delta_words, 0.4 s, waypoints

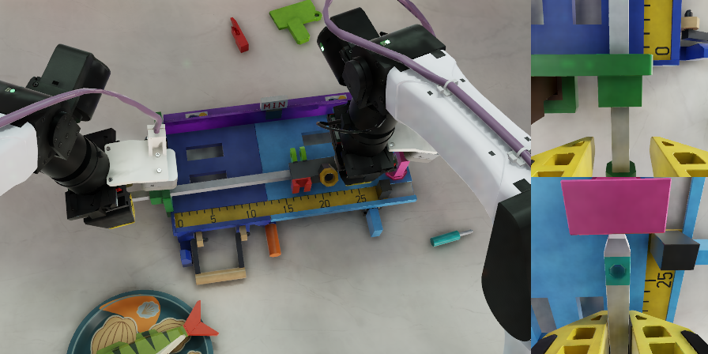R 143 784 366, -2 100 0, 17 0 -99, 10. L -148 782 316, 31 95 4, 16 -1 -99, 35. Camera 859, 4 91 41, 100 -4 0

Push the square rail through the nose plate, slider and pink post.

R right 1 down 1 tipleft 1 close 2 L right 0 tipaway 0 open 1
